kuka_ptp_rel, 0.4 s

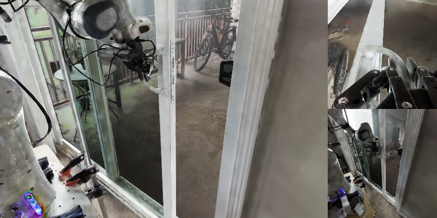R joints 9 -21 -2 -156 0 159 -6, 474 66 242, 38 6 -92, -25 97 -4, 25. Camera 13 -566 508, 58 67 -46, 74 -67 -3

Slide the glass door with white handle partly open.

PTP_REL {A1 0.05, A2 1.36, A3 -7.05, A4 1.55, A5 1.89, A6 -0.03, A7 -8.25}
GRIP(0.0)
